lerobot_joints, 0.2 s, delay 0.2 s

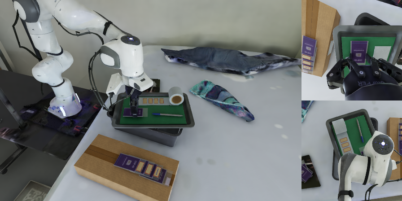R joints 1 1 -13 -120 0 122 -32, 541 -115 143, -1 -2 -100, -32 95 -1, 56. Camera 805 -671 714, -25 73 -64, 95 32 0
{"j1.pos": 1.3, "j2.pos": 1.4, "j3.pos": -13.0, "j4.pos": -120.2, "j5.pos": -0.4, "j6.pos": 122.5, "j7.pos": -31.5, "grip.pos": 64}

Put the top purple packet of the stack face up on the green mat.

{"j1.pos": 1.2, "j2.pos": 1.8, "j3.pos": -13.1, "j4.pos": -120.8, "j5.pos": 0.9, "j6.pos": 123.7, "j7.pos": -32.6, "grip.pos": 46}
